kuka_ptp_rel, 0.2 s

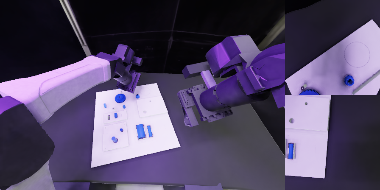R joints 11 81 82 -74 -1 -5, 248 -200 185, 28 8 -96, 29 -96 1, 74. L joints -24 121 103 -42 0 0, 450 54 75, 45 -20 -87, -40 -92 0, 45. Camera 121 -17 510, 57 0 -82, 1 -100 0

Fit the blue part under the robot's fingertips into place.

L: PTP_REL {A1 -1.17, A2 2.19, A3 3.82, A4 -2.70, A5 0.06, A6 -0.17}
L: GRIP(44.7)
